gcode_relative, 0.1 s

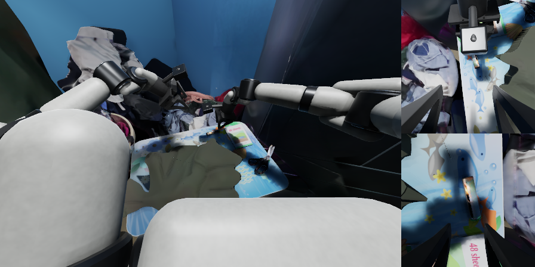R 553 -34 79, 6 24 -97, 98 16 10, 36. L 521 116 227, 24 -71 -67, -97 -14 -20, 55. Base. Camera 63 59 539, 68 -1 -73, 0 -100 1

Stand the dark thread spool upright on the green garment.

T1 G91 G1 X3.5 Y2.7 Z-4.7 A-5.5 B-0.1 C2.4 S46.8
T2 G91 G1 X0.0 Y0.0 Z0.0 A0.0 B0.0 C0.0 S55.2
